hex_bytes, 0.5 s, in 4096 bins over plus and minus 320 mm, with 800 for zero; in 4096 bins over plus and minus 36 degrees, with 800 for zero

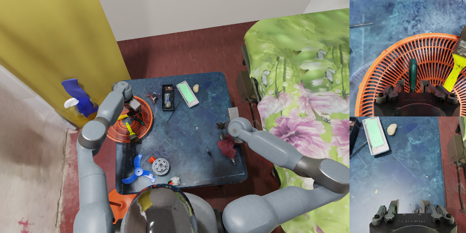R 243 1122 443, -6 90 42, 99 0 15, 45. L -251 1244 531, 11 99 -9, -66 0 -75, 33. Camera 1287, -2 92 40, 100 2 0

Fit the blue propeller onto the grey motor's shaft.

8008008008008008008F085382A6BA8127EF785AC3
